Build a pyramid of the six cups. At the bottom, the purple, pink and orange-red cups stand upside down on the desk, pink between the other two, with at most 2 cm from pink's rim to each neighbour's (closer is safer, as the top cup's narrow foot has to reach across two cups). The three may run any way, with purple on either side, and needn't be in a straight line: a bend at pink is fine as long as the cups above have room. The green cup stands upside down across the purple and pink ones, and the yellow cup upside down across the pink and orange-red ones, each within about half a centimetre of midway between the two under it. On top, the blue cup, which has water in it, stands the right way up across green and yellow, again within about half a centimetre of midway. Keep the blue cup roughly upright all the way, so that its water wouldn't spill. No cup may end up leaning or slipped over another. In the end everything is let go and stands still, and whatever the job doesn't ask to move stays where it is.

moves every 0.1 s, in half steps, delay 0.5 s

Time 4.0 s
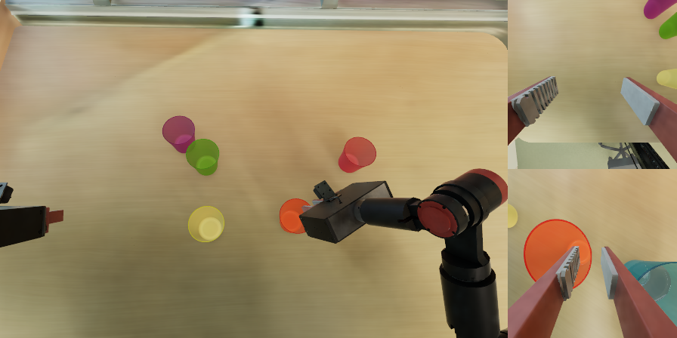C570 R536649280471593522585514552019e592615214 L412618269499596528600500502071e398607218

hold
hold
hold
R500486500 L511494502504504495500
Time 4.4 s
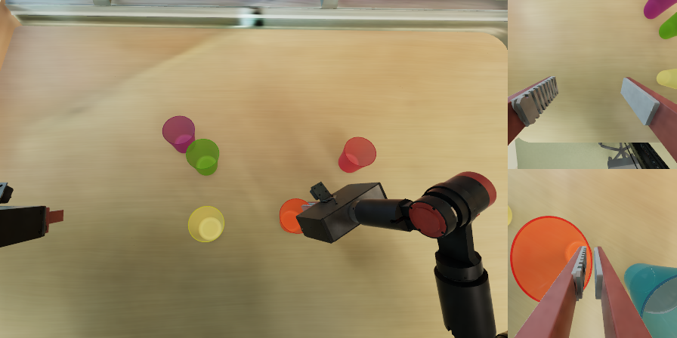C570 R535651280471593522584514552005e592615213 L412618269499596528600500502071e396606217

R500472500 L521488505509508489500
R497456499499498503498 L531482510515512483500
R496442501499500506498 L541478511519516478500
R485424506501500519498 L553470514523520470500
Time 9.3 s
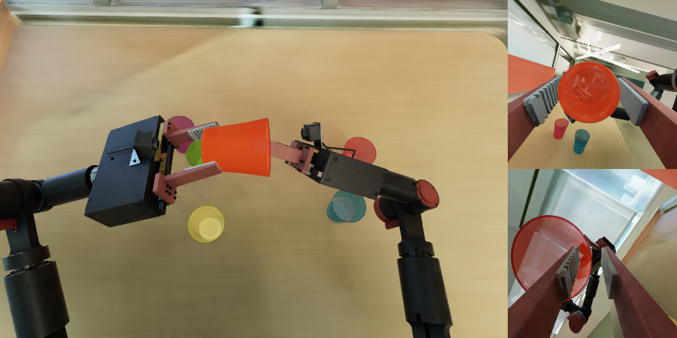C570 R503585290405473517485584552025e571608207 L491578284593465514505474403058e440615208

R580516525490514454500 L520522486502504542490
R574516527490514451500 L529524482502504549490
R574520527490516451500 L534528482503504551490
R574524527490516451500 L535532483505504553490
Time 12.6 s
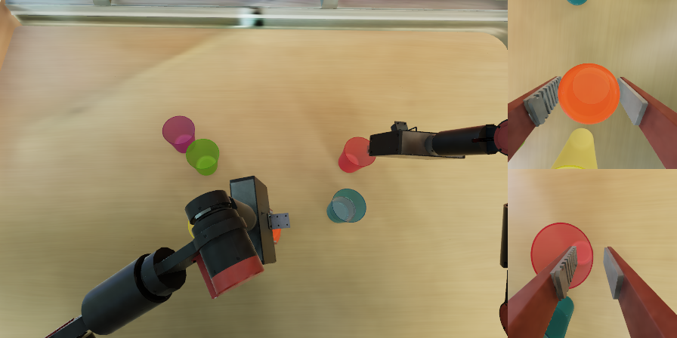C570 R578647316485593534599515503028e607607229 L514647269533594506511503401058e442606222

R500502500500500500482 L499500498500500500513
R500500500500500500492 L499502498500500500510
hold
hold
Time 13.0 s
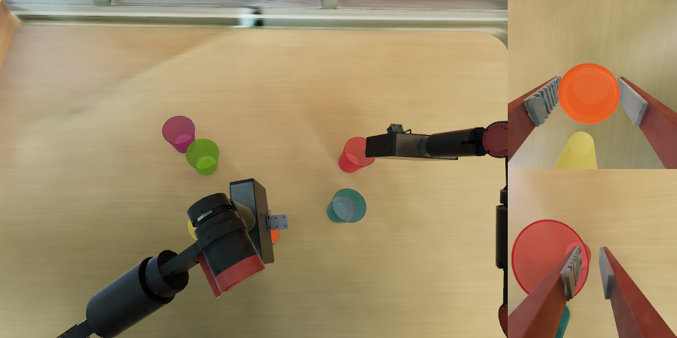C570 R578650316486593534599514502018e607607228 L514650269532594507511503401058e442607221

hold
R500484500 L500482500
R500470500 L500466500
R497464499 L499448503498500497500
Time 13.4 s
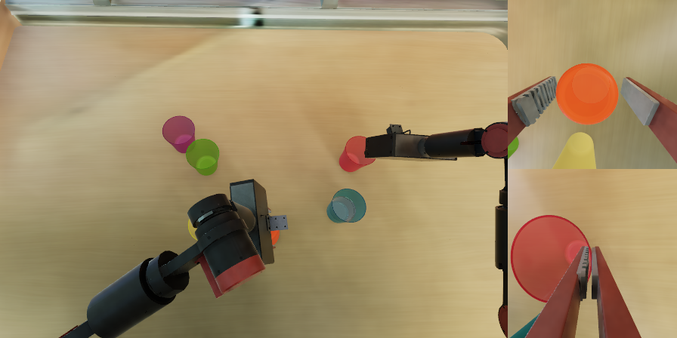C570 R578651316486593534599514502003e607607228 L514650268532594506511503401070e442607221

R494460499501500504498 L499432506498500494500
R476454497500500517498 L491414516498496479500
R461450496499500527498 L485400527495492465500
R445442494499498537498 L478396535492490457500
R434438492499498544498 L476394539492490452500
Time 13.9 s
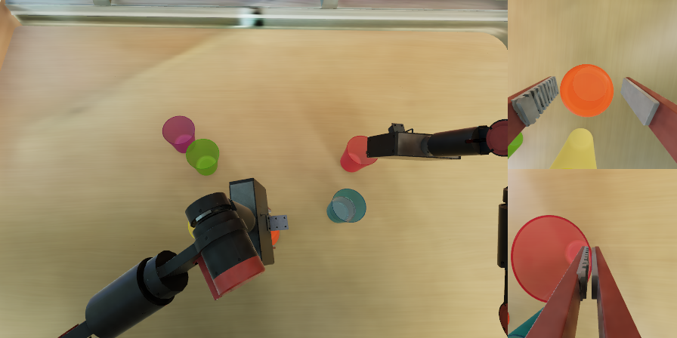C570 R578647315486593533599514503003e607607229 L514646268532594506511502401070e443607221

R428436491498500547498 L477398540492488450500
R426436490500498549498 L476404539492488450500
R426438490500498549498 L476414539492490450500
R427440489498498550498 L477420540492490450500
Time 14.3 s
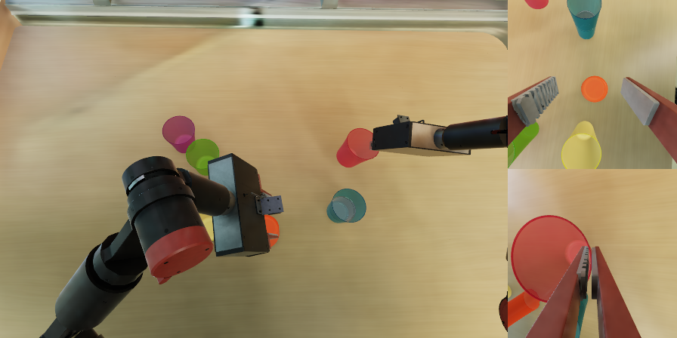C570 R570636314468589532595532503003e605605230 L511623273555584504516494401070e441604224

R426440488498498550498 L474430540490488451500
R424440489498498550498 L472438541490488451500
R424440489498498550498 L474448540491490448500
R427440489498498550498 L474454540491488448500
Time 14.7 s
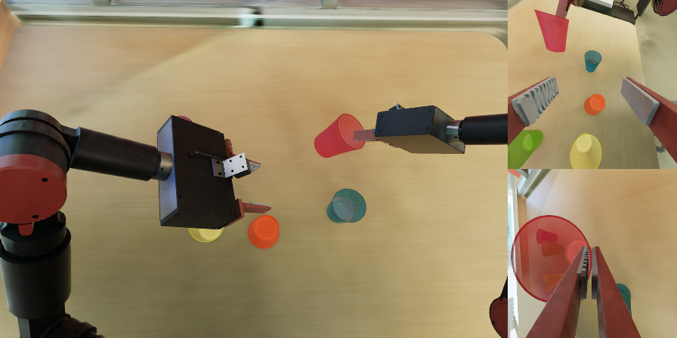C570 R554621313438572532576564504003e600605229 L506602282582557505519481404070e438604225

R427442489500498549498 L474462540490488451500
R427442489500498549498 L473470538490490451500
R432446489497498546498 L473474538490490451500
R437448490498498543498 L476476536493490454500
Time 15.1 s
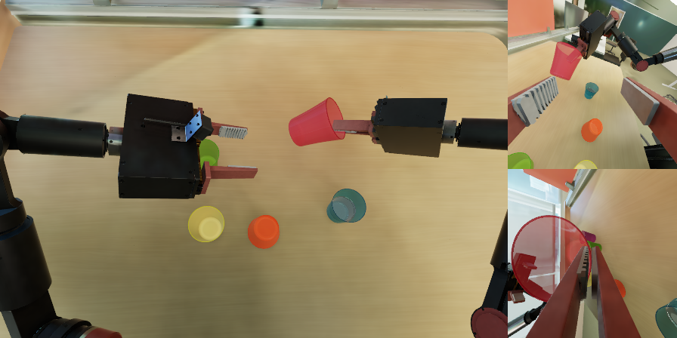C570 R538607311415543530547588504003e592606225 L500588291597523510517468407070e437605223

R448458492498498536498 L480480528494492463500
R459466494498498528498 L483484524494494470500
R472476495499500520498 L488488518495494479500
R481484496499500513498 L492492510497496485500
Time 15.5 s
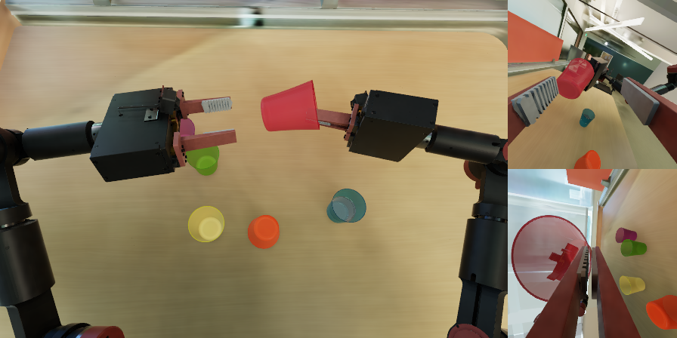C570 R522595309405510528512599504003e583606221 L494581300598487518510456411070e438607221

R492492498500500507498 L496496505500500493500
hold
hold
hold
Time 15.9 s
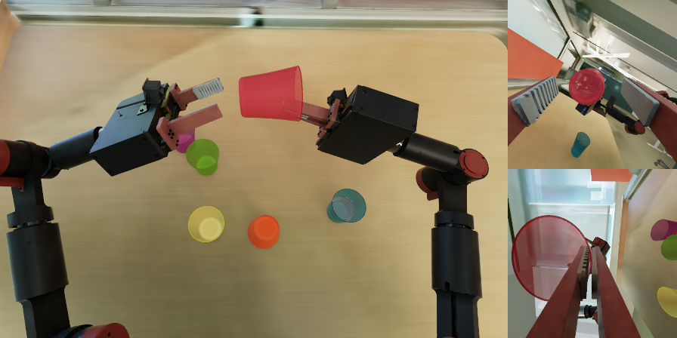C570 R513587307404489528490599504003e576605218 L490578305591466524504450413070e440607220

hold
L511498498500498500500
L522496497499494498500
L532496497
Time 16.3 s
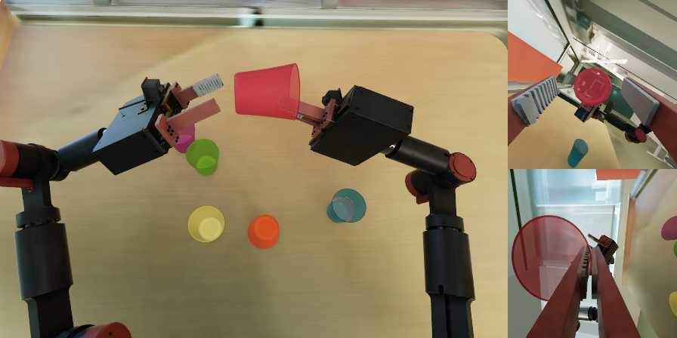C570 R512586307405486528487599504003e574605217 L490578305590463524503450414070e442606220

L536500500
L530498501
L524500500
L517500500
L513500501
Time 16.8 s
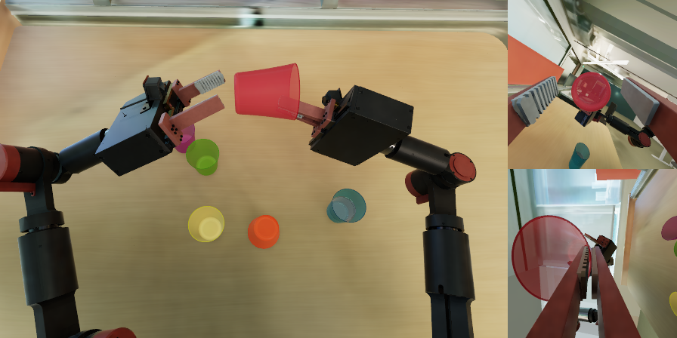C570 R512586307405486528487599504003e574605217 L492576305588462527505451413070e444607218

L506500501500500500460
L500500500500500500460
L500500500500500500460
L500500500500500500460
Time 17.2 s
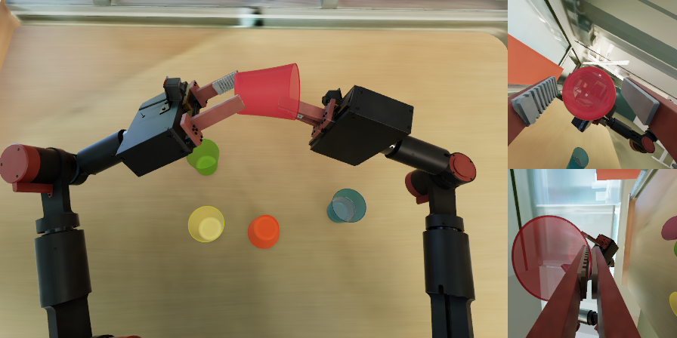C570 R512586307405486528487599504003e574605217 L499576305588462527505450413070e448606217

L500500500500500500460
L500500500500500500460
R500500500500500500526
R500500500500500500526
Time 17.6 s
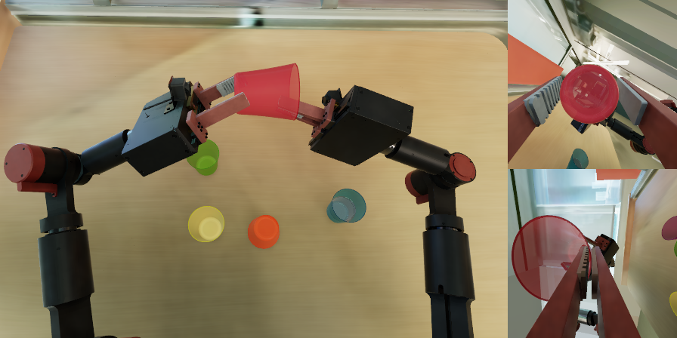C570 R512586307405486528487599504003e574605217 L499576306588462527505450413058e448606217

R509502499500500500517 L484500499
R518502498500500500505 L470500499
R529502497 L473502496501500504490
R539502497 L479506495500500510490
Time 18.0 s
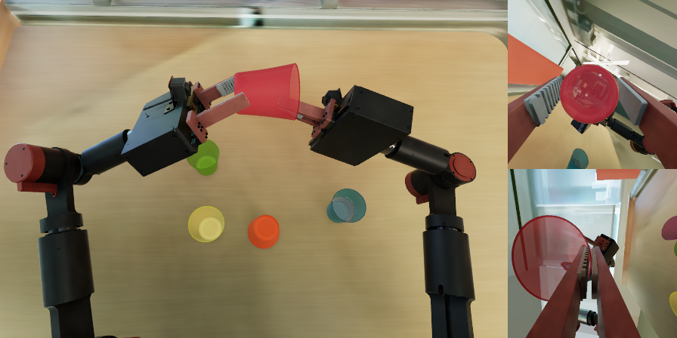C570 R512586307405486528487599504010e574605217 L499576306588462527505450413058e448606217

R550508495499502498500 L494512492500502522490
R556512493499504496500 L508516490502502530490
R559518491497508492517 L520520486501502540490
R561522490495510489517 L530524484500502549490
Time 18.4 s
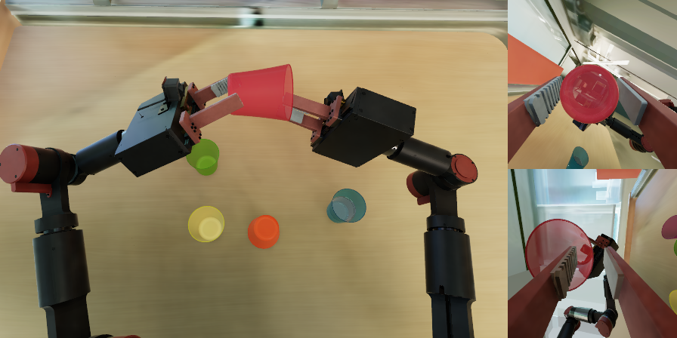C570 R514586306405486527486599504028e575605216 L497576305589462527505450413058e447606217

R555524492498510489526 L536528482502502552490
R546524493498510489518 L539532483502504552490
R537520494496510491516 L538542484502504552490
R531514496497508492507 L538550484502504552490
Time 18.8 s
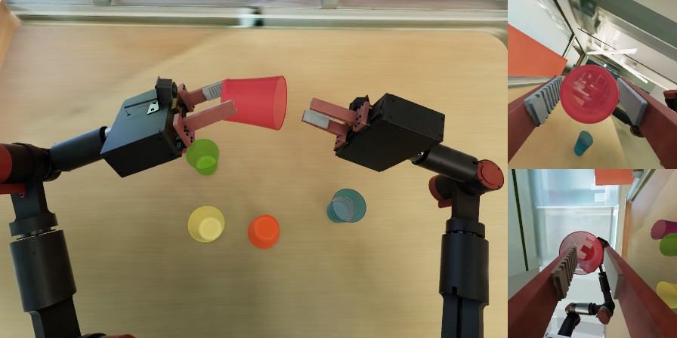C570 R525588305405488530489599503032e579608215 L496578303594479526513452413058e444607218

R521510495498504497500 L536564485502502552490
R515508497499502498500 L536570485502502552490
R507504500 L536582482499504552490
L538590481501504550490
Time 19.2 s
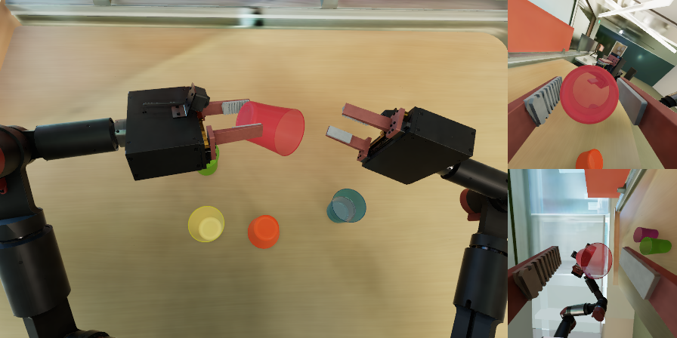C570 R537593303408497538497600501067e582612211 L505587299595522523530462413057e443605221

L536598482502504552490
L536602482502504552490
L531596486500502546490
L528586488500502539490
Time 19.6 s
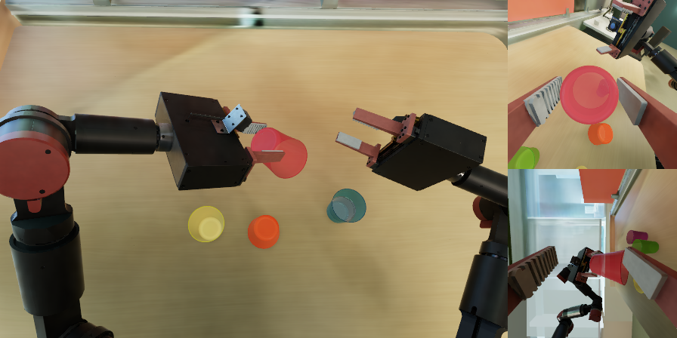C570 R541595303408499540499600500069e583613209 L513603295579557521541476412057e446602224

L519564492501502526490
L513550494501502519490
L506540498501500509490
L503528498
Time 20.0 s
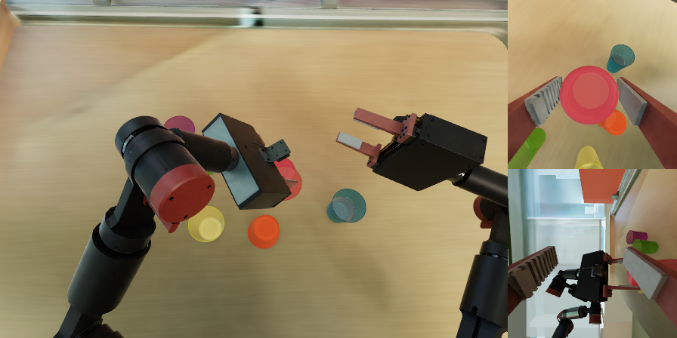C570 R541595303408499540499600500069e584613209 L520623291555581519544491411057e450600225

L499516498e486502505
L500504500e488498508
hold
hold
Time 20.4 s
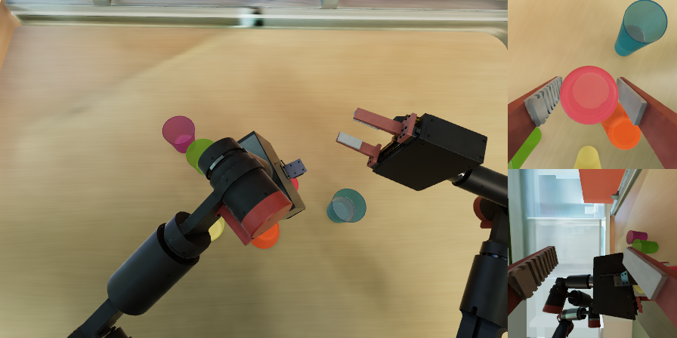C570 R541595303408499540499600500069e584613209 L524637290539590519543500410057e454598225

hold
hold
L498514494
L499528488501500502490
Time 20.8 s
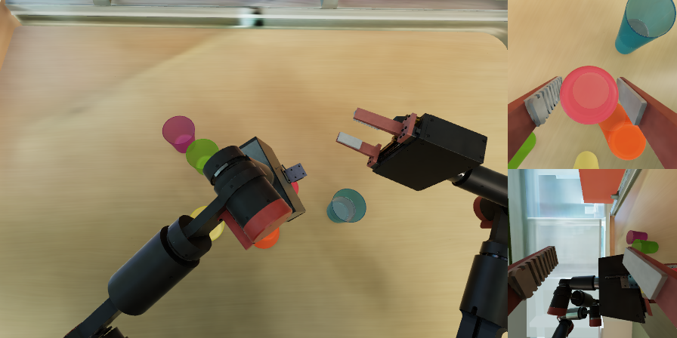C570 R541595303408499540499600500069e584613209 L524640289539590519544500410057e453599225

L500532490
L499532491
L498526494
L499520498
L500514500
L499510498
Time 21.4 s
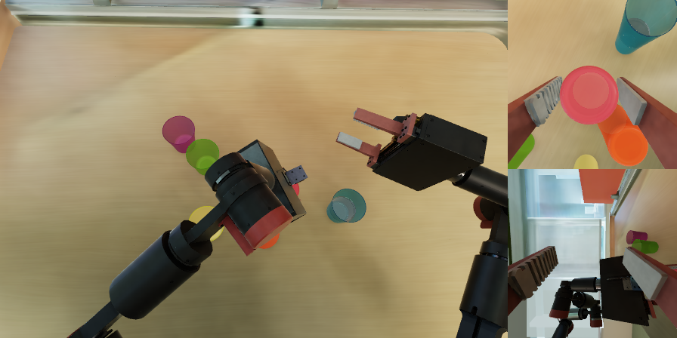C570 R541595303408499540499600500069e584613209 L525642289540590520544501410057e452600224

L499504498501500502514
L500502500501498502514
L500500500500500500510
Le492498506
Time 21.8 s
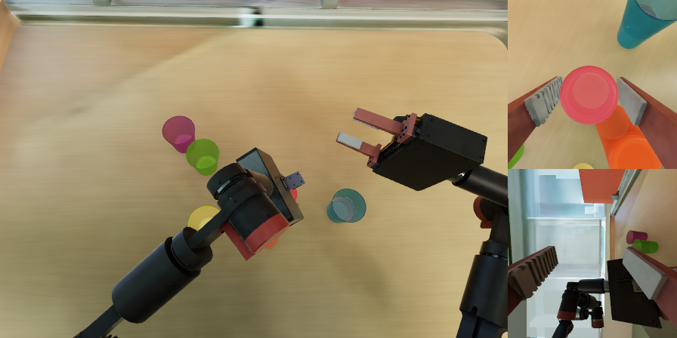C570 R541595303408499540499600500069e584613209 L524647288539590520544501410057e452602222

hold
hold
L501484502
L500468500
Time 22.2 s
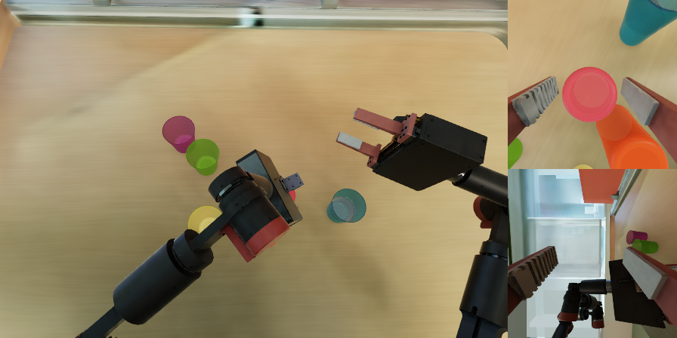C570 R541595303408499540499600500069e584613209 L524648288538590521545502411070e451603222

L497456502500498500500
L495452503
L470458516499490498500
L444468528498480497500
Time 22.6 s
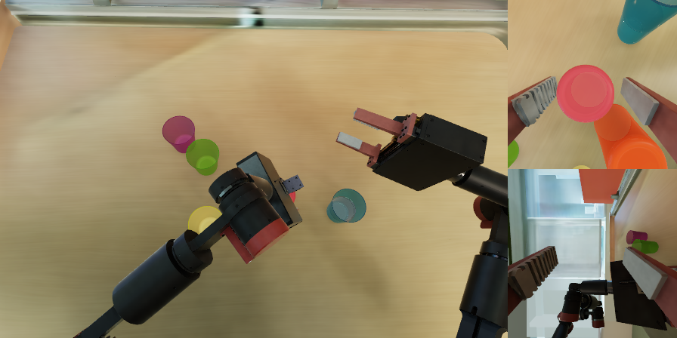C570 R541595303408499540499600500069e584613209 L524648287538590520544502410070e451602222

L422478542498474497483
L404484551498468497483
L395490555497466495474
L394494554497466495480
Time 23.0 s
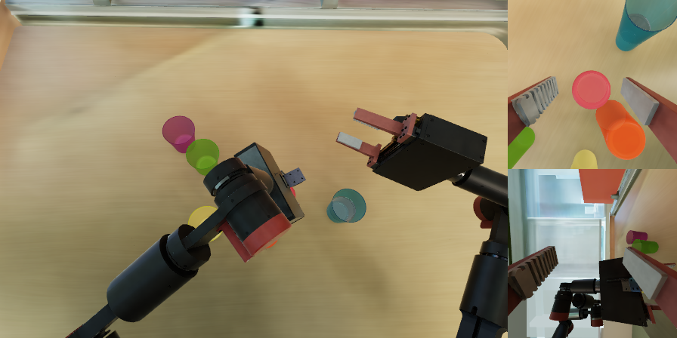C570 R541595303408499540499600500069e584613209 L523639288538590521546501411070e451601224

L392496555497464495482
L395498555497464495489
L393498556498464497495
L394498558498466497500
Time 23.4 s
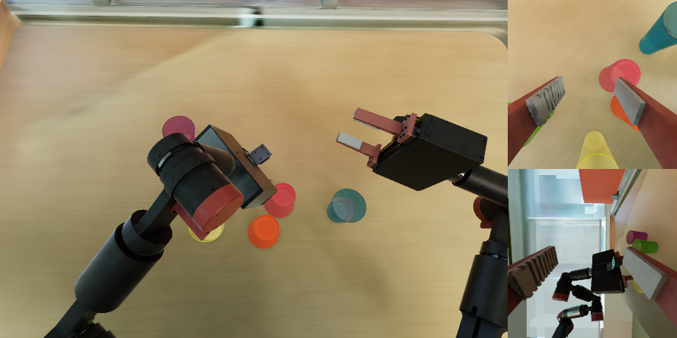C570 R541595303408499540499600500069e584613209 L505634298536589527564497423051e445602226

L399500555497468495500
L404500551498468494500
L420504545499472496500
L436506537499478498500
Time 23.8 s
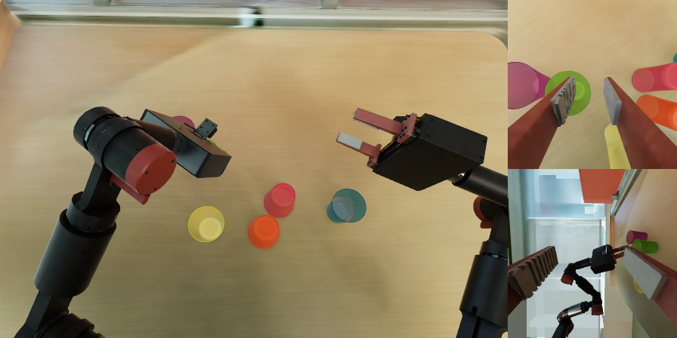C570 R541595303408499540499600500069e584613209 L481634309531589533582492444030e437602228

L458506527499486498500
L475510520501492497500
L490516514
L501520509
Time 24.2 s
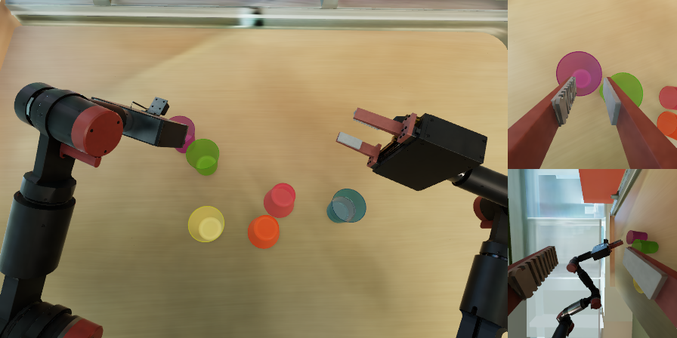C570 R541595303408499540499600500069e584613209 L460635321525589538593488466030e430600230

L502510503
hold
hold
hold
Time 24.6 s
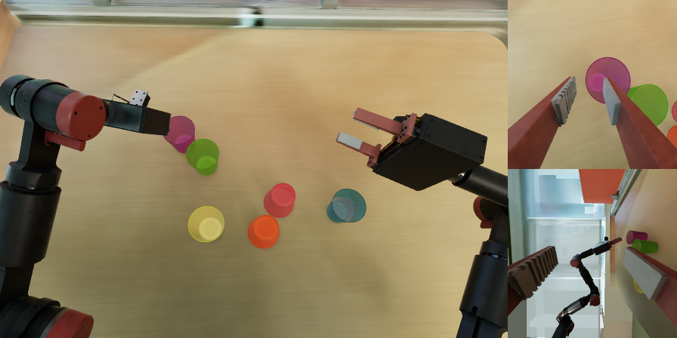C570 R541595303408499540499600500069e584613209 L451638326522589540596487476030e427599232

hold
hold
L502510503
L503522505
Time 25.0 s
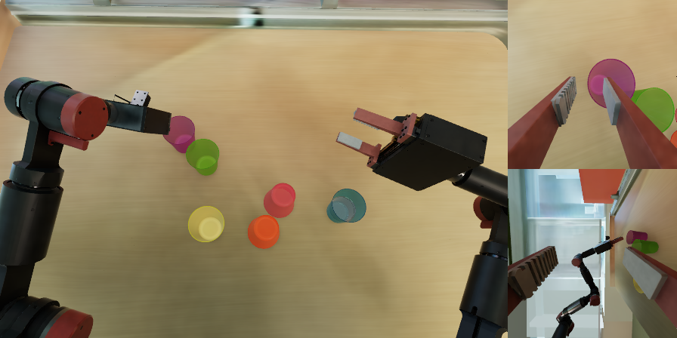C570 R541595303408499540499600500069e584613209 L451640327522589540596487476030e427599232

L505532507
L505538507499498498500
L503532505499498498489
L503524505500500500489
L503516505500502500494
L502512503
L501506502500500500481
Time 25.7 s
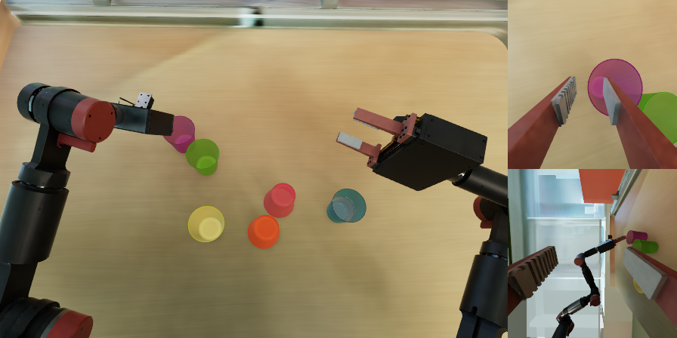C570 R541595303408499540499600500069e584613209 L452646329522589541596486477030e427600231

L500500500500500500482
L500498500500500500492
hold
hold
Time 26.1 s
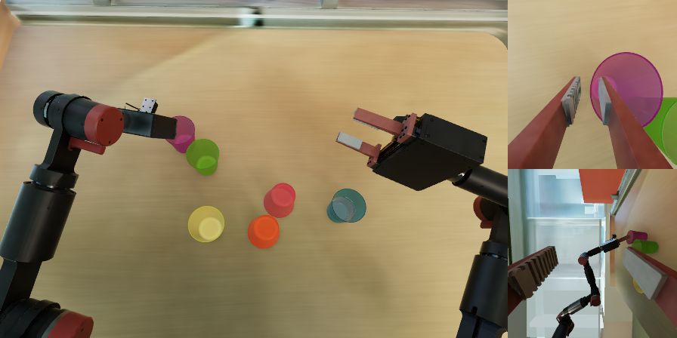C570 R541595303408499540499600500069e584613209 L452650329522589540596486477019e427600231

hold
R491496504503500501500 L500484500
R485494510506500501500 L500466500
R476490519509500499500 L501448497499498496498
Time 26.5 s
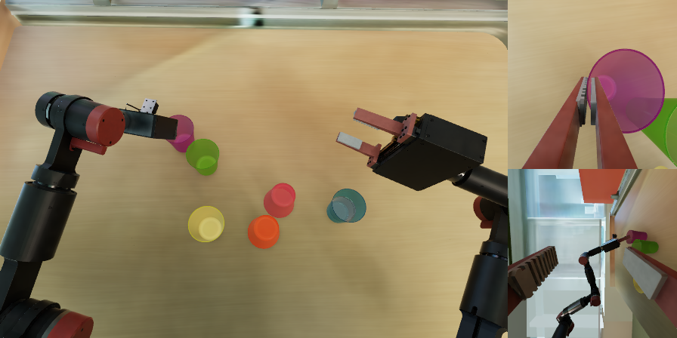C570 R541595303408499540499600500069e584613209 L452650329522589540596486477004e427600231

R468488524512500499500 L499432498499498491498
R460484530516500501500 L498414494497498475498
R453482534517500500500 L495396489496496459498
R455482533517500500500 L494392487496496452498
R460482530517502500500 L494394487497496449498
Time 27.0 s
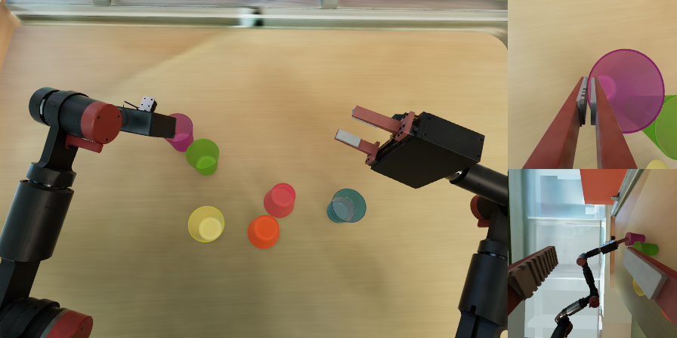C570 R540594305409498541499600503069e583612210 L452646329523589540596486477004e426599232

R466484525512502499500 L505408487494496448498
R471488522510500500500 L517418486495496447498
R481492515507500500500 L537434487495494447498
R487494509504500499500 L553446485494494448498
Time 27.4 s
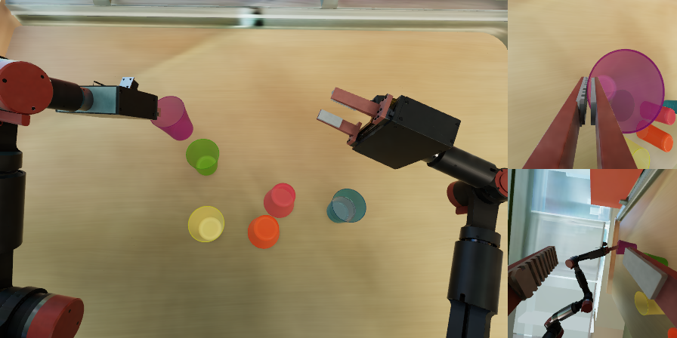C570 R531591312409494541500599515069e580609214 L452626327542582538591463480004e424595235

R493498505 L569458484494496448498
L579468487495496447498
L590478487495496447498
L597484487494496448498
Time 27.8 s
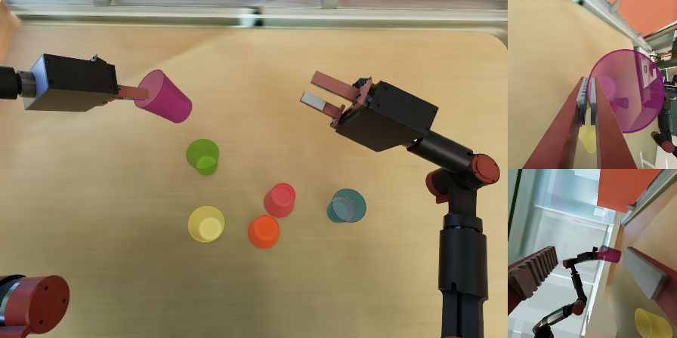C570 R523589317409490540500597524069e578606218 L454605324572557539566426486004e424593236

L600492487495496450498
L600496487496496452498
L587500489494498460498
L574500491495498467498
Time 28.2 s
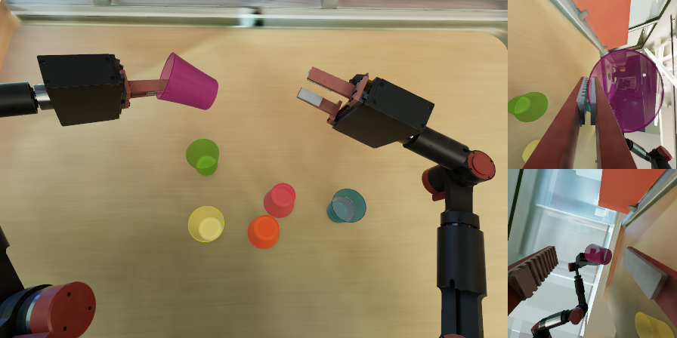C570 R523588318409490540500597525069e578606218 L472597321588527539533406490004e435597231

L550500495497498478498
L531500496498498487498
L515500497500498493498
L504500499
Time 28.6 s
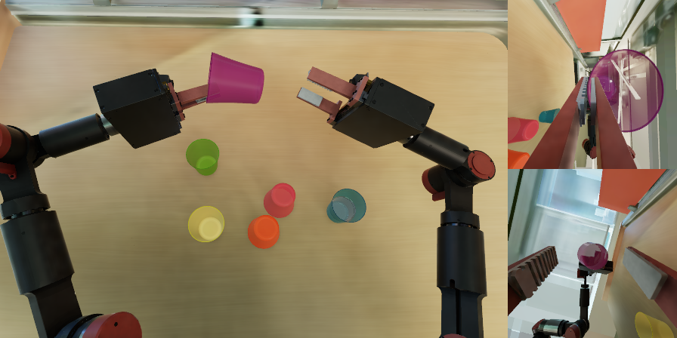C570 R523588318409490540500597525069e578606218 L493596318591497541499400495004e449601223

hold
hold
hold
R490500500500502500500
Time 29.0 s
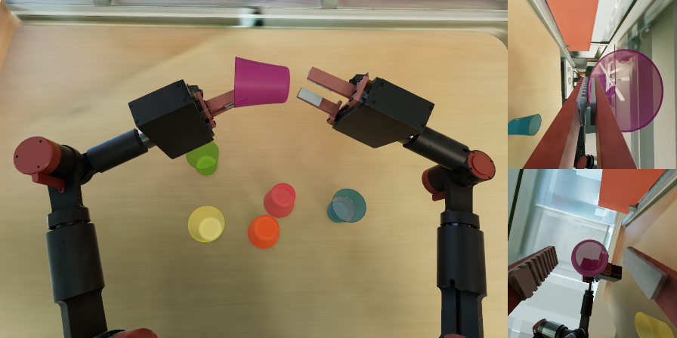C570 R523588318409490540500597526069e578606218 L500596317589487543487401496004e455601219

R479500498498506501500
R467498498
R462500497501502502500
R467500498
R473498499 Le489508498
R481498501 Le486510497
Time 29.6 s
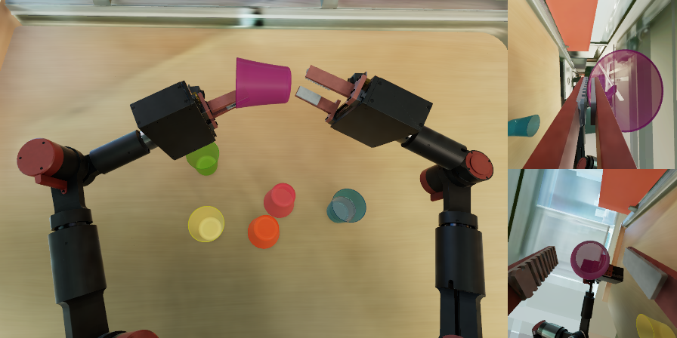C570 R521587318410489542500597526069e577605218 L500596317589486543487401496004e455601219

R488500501
R494500499500500500460
R497500499499500498460
R500500500500500500460
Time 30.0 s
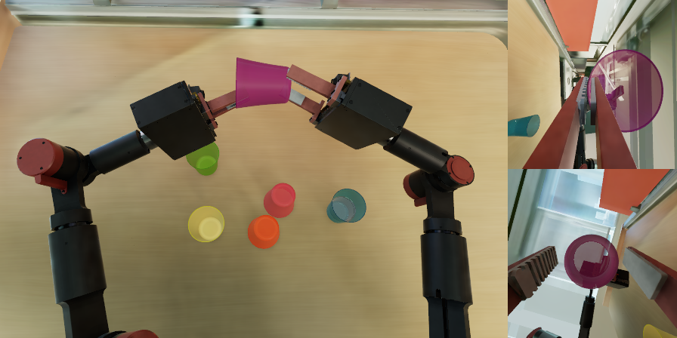C570 R515587318411488543500597526069e573605215 L500596318589486543487401495004e455601219

R500500500500500500460
R500500500500500500460
R500502500500500500460
L500500500500500500526
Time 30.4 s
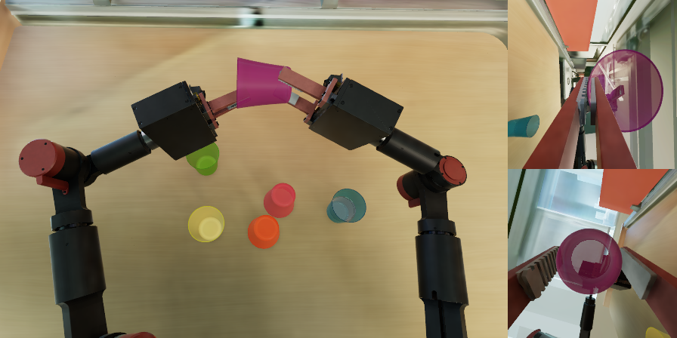C570 R512587318411488543500597525058e572604215 L501596317589486543487401496004e454602219

L498500501500500500526
R514500500 L483500497500500500517
R532500500 L467502494500500500505
R535502498498500494490 L460506491499500506500
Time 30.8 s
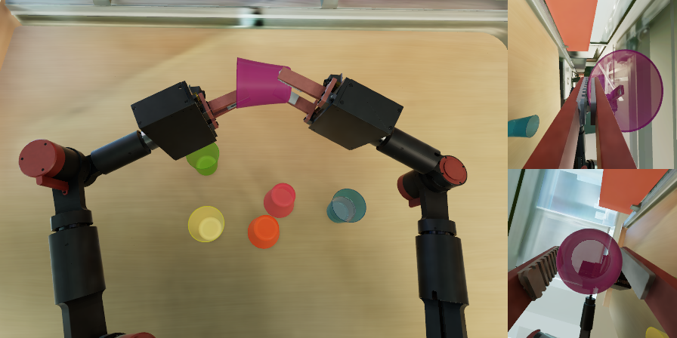C570 R512587318411488543500597526058e572604215 L501596318589486543486401496004e454602218

R533504499499502488490 L457510491498502508500
R528506498499502477490 L460522491498502521500e467514501
R522510493497502468490 L463530492497502534500
R519514492498504458490 L464538490496504544500
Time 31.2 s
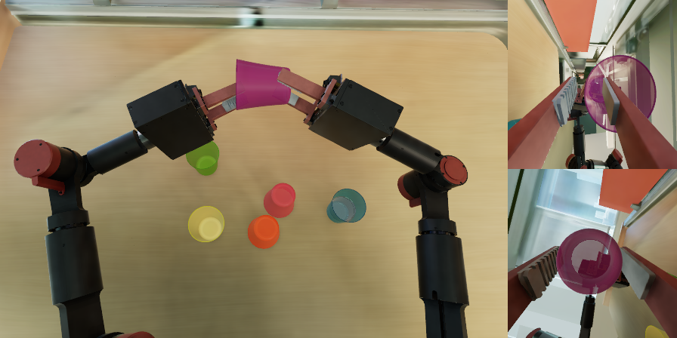C570 R513587317410489543500597526058e572604215 L498595317589486543486401495028e453603218

R517512493498504451490 L464546490493504551500
R516516491498502448490 L467544491495504552500
R514522493497502449490 L470544492495504552500
R514530493497504449490 L471544493495504552500
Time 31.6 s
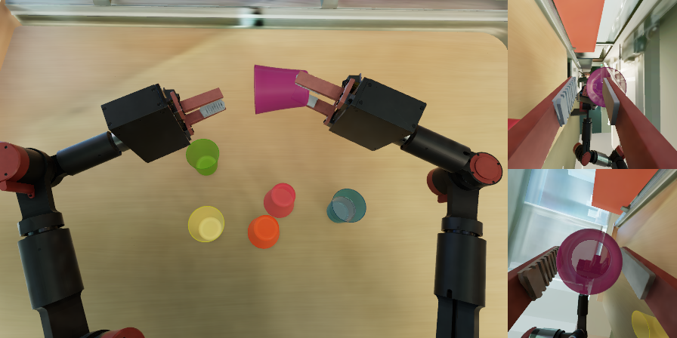C570 R521589316410504544516596523058e576606217 L488599315591500542501400498028e446605219

R516536491498504448490 L471544493495506552500
R514548493498504448490 L472542495495504552500
R514558493497504449490 L471542496493504553500
R515570490497502449490 L471542493493504553500
